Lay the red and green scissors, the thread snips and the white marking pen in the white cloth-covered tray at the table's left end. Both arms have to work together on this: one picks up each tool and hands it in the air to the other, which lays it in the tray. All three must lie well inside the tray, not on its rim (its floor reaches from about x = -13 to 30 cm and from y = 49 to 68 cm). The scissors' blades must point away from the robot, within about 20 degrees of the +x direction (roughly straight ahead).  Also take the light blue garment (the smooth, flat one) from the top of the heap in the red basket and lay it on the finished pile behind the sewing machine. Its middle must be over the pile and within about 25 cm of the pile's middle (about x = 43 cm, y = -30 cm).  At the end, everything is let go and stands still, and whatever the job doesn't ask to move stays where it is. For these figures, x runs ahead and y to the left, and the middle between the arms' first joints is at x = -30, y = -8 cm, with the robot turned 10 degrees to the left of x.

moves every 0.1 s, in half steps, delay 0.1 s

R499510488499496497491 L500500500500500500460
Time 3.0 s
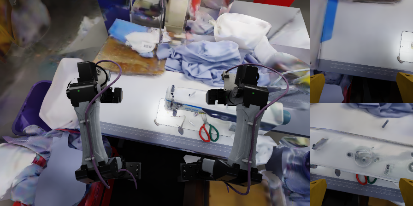C562 R578661347500589546600499500093 L452660349503588547600499497093

R495522478499490497491 L500500500500500500460
R491548449499478493476 L500500500500500500460
R487558425504466487480 L500500500500500500474
R482574412510454483471 L500500500500500500484
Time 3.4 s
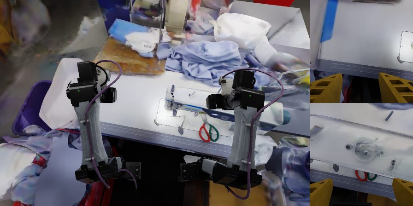C562 R577669342500591541600498505071 L452660349503588547600499497039

R478584416516446481481
R477604436517440479479
R479616452519434478488
R484630479518436480494
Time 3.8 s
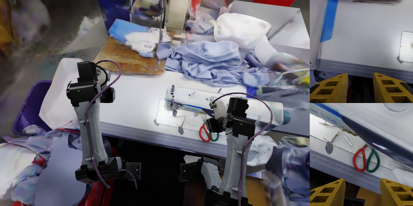C562 R574687325498591541596490527039 L452660349503588547600499497029

R488638497519440483500
R492630516521452488500
R498616528523464493500
R501576536524476496500
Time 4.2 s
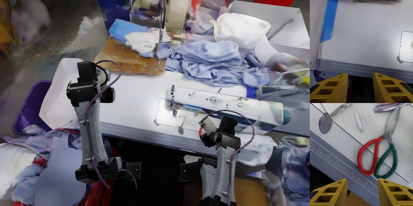C562 R573711318494592539587485548036 L452660349503588547600499497029

R502544538526482497500
R502516537523486498500
R500508529518490500500
R497500521514492502500
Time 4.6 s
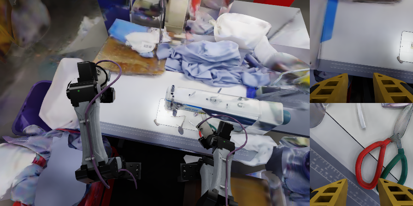C562 R574724320493589544582480553036 L452660349503588547600499497029

R493498514510494503500
R491498509507494503500
R490498506505494504500
R489500504505496504500
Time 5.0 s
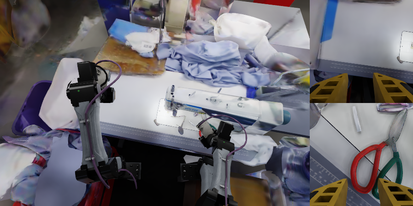C562 R575724323494588548581476553036 L452660349503588547600499497029

R489500504504494506500
R490500502502496505500
R494498504
hold
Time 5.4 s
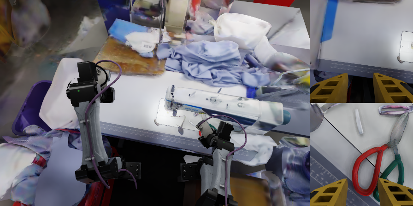C562 R574724323492587549581477554036 L452660349503588547600499497029

hold
hold
hold
hold
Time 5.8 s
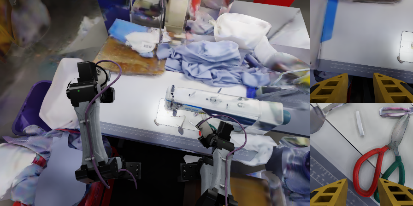C562 R573724323491587549581478555036 L452660349503588547600499497029

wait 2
R499504497496500498500
R498510495493500497500
R498524490482500496500
R501534489477502493500
R507530490479504492500
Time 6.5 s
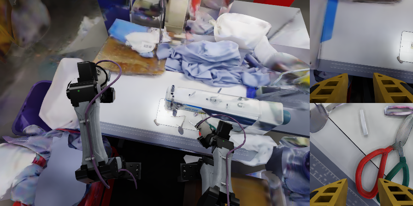C562 R572726322489589545580481558036 L452660349503588547600499497029

R512522494486508491500
R514516498492508489500
R512516499495508491500
R511518496495508493500
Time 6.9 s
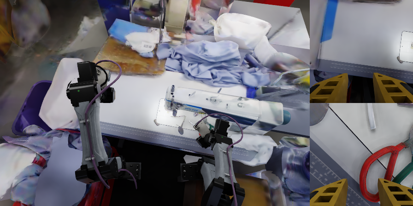C562 R572730322490592539579484559036 L452660349503588547600499497029

R509520495495508496500
R507520495495506496500
R507518495496506494500
R507518495496506494500
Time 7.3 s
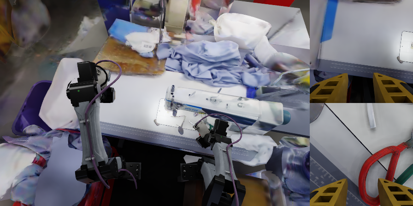C562 R572732322490592538579484559036 L452660349503588547600499497029

R507518495496506494500
R509518495495506496500
R507516495495506496500
R507514495495506496500
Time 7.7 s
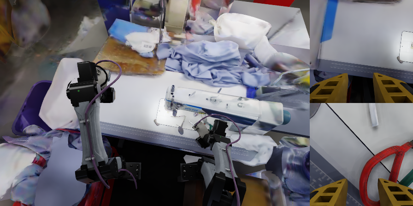C562 R572734322490592538579484559036 L452660349503588547600499497029

R508510493498506495500
R508510493495506496500
R506508492495506496500
R508508493495506496500
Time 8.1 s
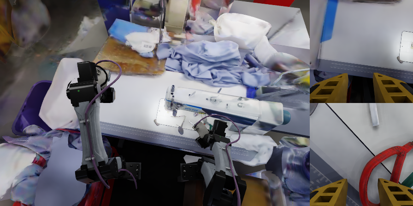C562 R572735323490592538579484559036 L452660349503588547600499497029

R506506492495506496500
R506506492495506496500
R506506492495506496500
R503506493
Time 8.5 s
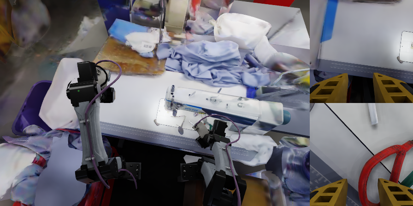C562 R572735323491592537580484558036 L452660349503588547600499497029

R503506493497502496464
R502504492496500498464
R501504494498500499486
R499502493498500499488
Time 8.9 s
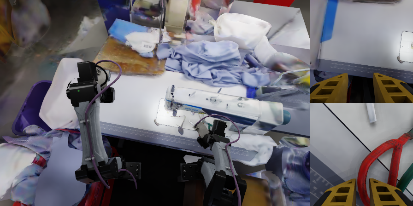C562 R573735323493593537580483557013 L452660349503588547600499497029

R499502493498500499488
R499504493498500499488
R498502495
R498502495
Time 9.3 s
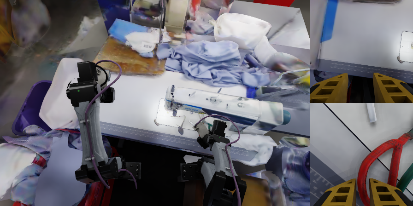C562 R573735322493592538580483557013 L452660349503588547600499497029

R498502495
R498502495
R500502496
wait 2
R499494497
R500486496
R491460491496494500490
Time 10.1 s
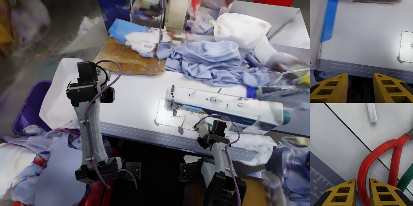C562 R573735322493593537580483557013 L452660349503588547600499497029

R485436490496490498490
R458406477490474497490
R438388468486460498490
R418392445473444500490
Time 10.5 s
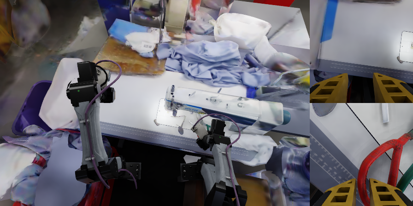C562 R568728318491595531574486565013 L452660349503588547600499497029

R409410421462438502490
R408440429463434502490
R410460452471434504490
R396478495487432509490
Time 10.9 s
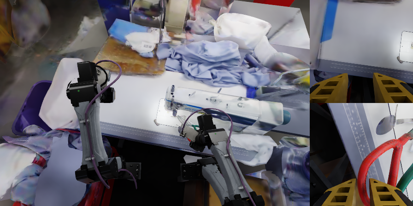C562 R553715309484598512543496590013 L452660349503588547600499497029

R373486530500426518490
R359486554516428523490 L508508506496490494500
R350486572525432527490 L518516513492482485500
R354482578533442529490 L538534527481460471500
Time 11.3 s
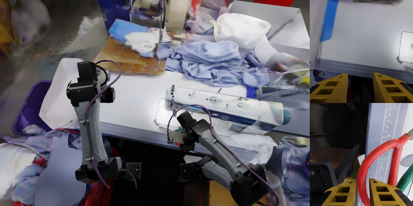C562 R539718307485599495507506600013 L452660349503588547600498498029

R357478580535450528490 L555550538473442458500
R365476582540458523490 L570560544467422453500
R371472584543464521490 L573558546465406452500
R377468594551472518490 L578558551465394457504
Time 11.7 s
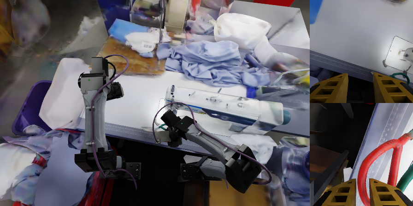C562 R522719313480598500481496598013 L461669355509593535595481524029

R383464601554478517490 L578558555467386462500
R386458609559488515490 L577552552471382468500
R385454616562494514490 L572548548475382474500
R382448625567504517490 L569540536478386481500
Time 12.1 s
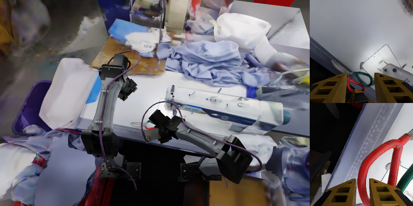C562 R509719322478596516470478593013 L475681362513597521568476570032

R380444635569512518490 L568534526480390486500
R395444623562516519490 L553524514485408490500
R410442605554518521490 L540516510487426494500
R430444582542514523490 L520508505492446498500
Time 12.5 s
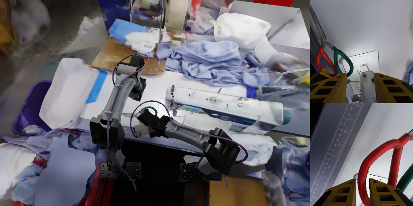C562 R498718335480590539470456585013 L486687364512598516528482594032

R441446567533512523490 L513504506496460500500
R447452555525508521490 L505502503497474501500
R452454546520506518490 L501502503496484503500
R452456539517504519490 L499502502496490503500
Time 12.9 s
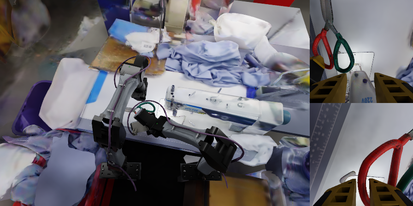C562 R495717340480585548473448581013 L489688365511598516509483598032

R454458536516504519490 L499502502498494504500
R457460535516504519490
R457462535516504519490
R461466530514502518490
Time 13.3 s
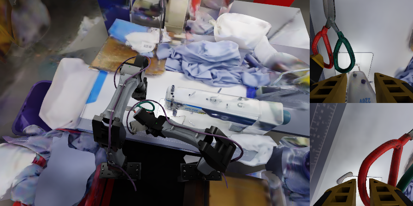C562 R494715341479584551475445580013 L489688365510598516506483598032

R472476522509502513490
R483486512505502507490
R493494505
hold
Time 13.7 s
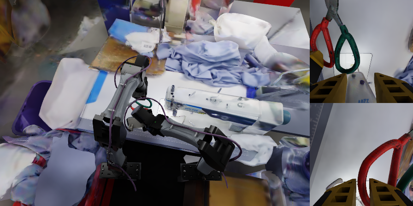C562 R490711345475580555479440577013 L489688366509598516506483598032

L500500496
L500502496
L500502496
L500502496
L500500496
L499502497
L497500496
L497502496
L499502497
L499502497
L497502496
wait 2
L499508497498498499500
L498516499499496497500
L496530498500492496500
L497540501502488492500
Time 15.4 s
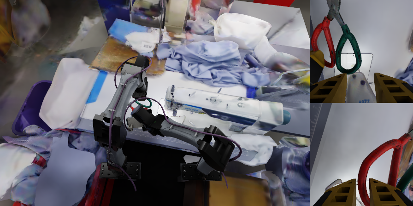C562 R489711345475579555480440577013 L489689365508599515506485599033

L503536508505490489500
L507522517512490488500
L508512521514492489500
L509510522514494489500
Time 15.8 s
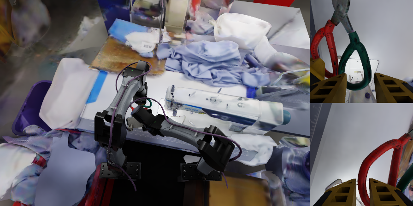C562 R489711345475579555480440577013 L488698364507599511503489599033

L508504520513496491500
L507502517513496491500
L506500514511498492500
L507496512511498492500
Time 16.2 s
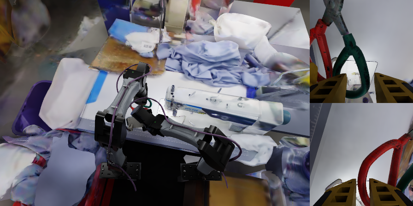C562 R489711345475579555480440577013 L489701365508599513501487599033

L506492512511498492500
L506492510509498491500
L505492507508498493500
L505490507508498493500
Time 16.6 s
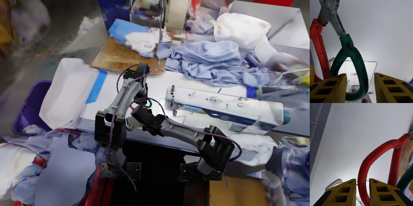C562 R489711345475579555480440577013 L489702366508599514501486599033

L505490507508498493500
L505488504508498493500
L503488504505498494467
L501490503504498495467
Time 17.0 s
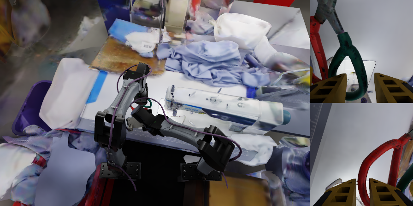C562 R489711345475580555480440577013 L489701366510598515501485599024

L499494502501498498485
L502498496500500500486
L502498496500500500486
hold
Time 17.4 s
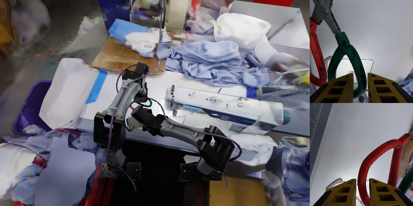C562 R490712344475580555479440577013 L489701367511598517500483599014

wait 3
R497500501499498502516
R497500501499498502516
R497500501499498502514
hold
L497504501
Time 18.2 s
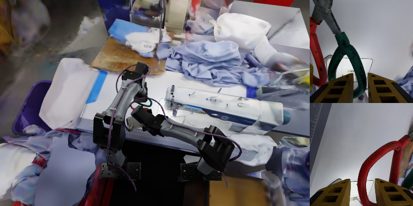C562 R489711345475579555480440577028 L489700367512598518499482598014

L497504501
R502494492
R506486487
R519462474497502501500
R532438460495506502500
R562404463486526511500 L488506501498506504490
R584382474477544520500 L479508501497508505490
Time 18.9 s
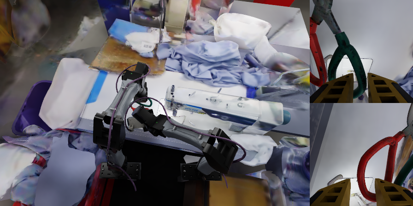C562 R491707342475579555482440578028 L489700367512598518499482598014

R597364496473556529500 L447514504494520513490
R607360509471562533500 L416520504492528521490
R613374523471566537500 L378528506489540528490
R612390529470570539500 L355536506485550535490
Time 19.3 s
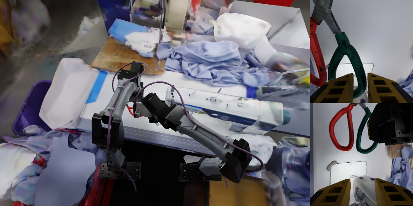C562 R503682346474578558514444582028 L482700367509598517506482598014

R624414542468578543506 L334542505482562538490
R631426550467586546506 L323544504478568541490
R639460558461592548507 L318538504479576539490
R638490564456596550500 L319532507480580537490
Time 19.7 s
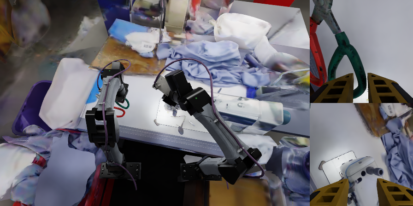C562 R523662358481576562560459569034 L456706368498600509529492595014

R622540574449596551506 L317528507481582535490
R606568584448594553500 L316526509479582534490
R584598589449586551506 L313528510480584533490
R569612591452578550500 L311528516482584533490
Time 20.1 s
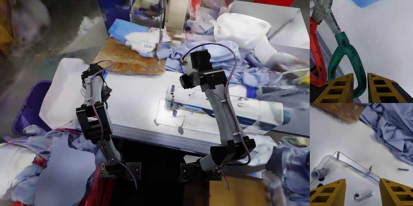C562 R546664375492583555594487532041 L429711366487599501559507581014

R559630581453568542505 L308528517482586533490
R554638572454560536500 L305526518483586536490
R547652545450546525500 L308536517479586534490
R543662525447538519500 L309546515477588533490
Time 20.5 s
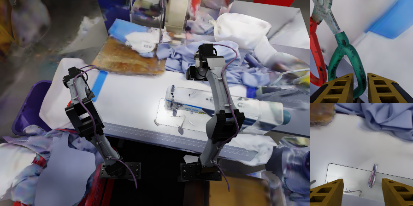C562 R558684391494592539600508497047 L402716365477597499582520554014

R536668489442526510500 L336566514476582526490
R530670466438518504500 L362584511475578519490
R522656444438512499500 L405586514481560513490
R519644432439510497500 L433582519489546510490
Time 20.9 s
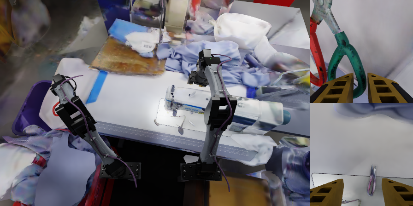C562 R564709394494598518598509482047 L381728362471596496594529519014

R519612433448510497500 L454564522495528511490
R518588435455510496500 L465556521501516512490
R515564441464510496500 L471552515502508510490
R514552443467508495500 L477554507500504509490
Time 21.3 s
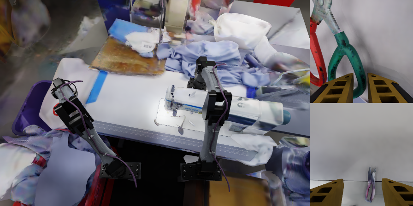C562 R565723391494600503597507478047 L376736364469595498595531504014

R513542446470506497500 L480550504499502506490
R513538451473504496500 L482544500497502505490
R513536451473504496500 L482536500497502505490
R512534452473504496500 L482532500497502505490
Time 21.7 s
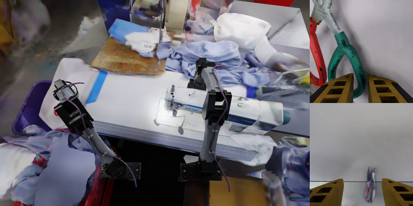C562 R566725390494600501597506477047 L376740365469595499595531503014

R512534452473504496500 L485530499497500505490
R512534452473504496500 L486530498
R512528457478504496500 L486530498
R507518466482502496500 L486530498
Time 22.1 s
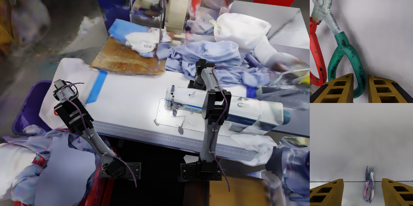C562 R566728388494600495597504475047 L375740365468595499595532503014

R505504480490500497500 L488526497
R502498492 L491514496
L492502498
R498498504 L494496499
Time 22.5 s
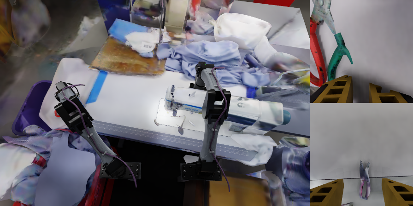C562 R567730384496599489597501475047 L375744365467594498594533503014

R498498504 L496496500
R498498504
R497498505
R498498504
R498498504
R498498504
R498498504
R498498504
R498498504
R498498504
R500498504
R500498504
R500498504
R500498504
R498498504
R498498504
R500498504
R504504502499500502500 L500506500
R504510500496502500500 L499514502
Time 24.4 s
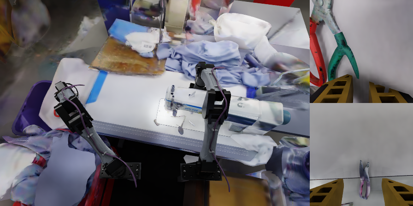C562 R567729384496599488597501475047 L374744365466594498594534503014

R504522497491500500500 L500514500
R504534491486500502500 L502514501
R504536482484500501500 L502514501
R502530477484500501500 L502512501
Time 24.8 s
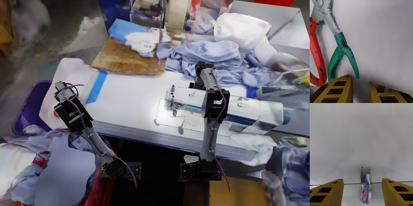C562 R567732386496599488597501475047 L374744365466594498594534503014

R502520477488500501500 L502512501500500500515
R502516477491500500500 L502514501500500500515
R500516476491500500500 L502512501500500500513
R501518474491500500500 L503512499
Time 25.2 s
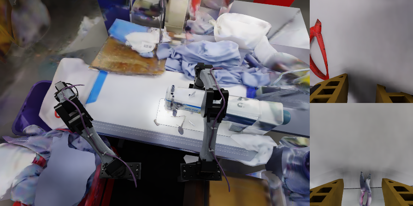C562 R567734385496599485597501474047 L373744365466594498594534503027

R501514479493500501500 L504506495
R502512483 L504496495
R502508487 L509468495500500500500
R502506487 L512442494504500502500
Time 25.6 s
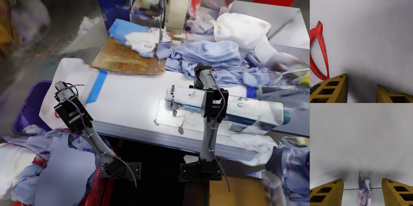C562 R567736383495598483597500474047 L373744365465594499594535503028

R502506487 L519420493509500504500
R502506487 L524402496514500509500
R502506487 L521392501518500513500
R501506489 L516400508520500514500
